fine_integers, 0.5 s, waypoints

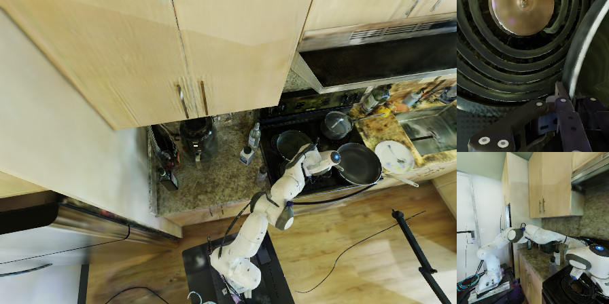R 458 -663 93, 36 6 -93, 93 -1 36, 7. Camera 54 12 1446, 42 -13 -90, -31 -95 0
45782,-66277,9342,20413,20492,4436,667

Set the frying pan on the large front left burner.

44819,-65302,13401,19301,19430,4670,0
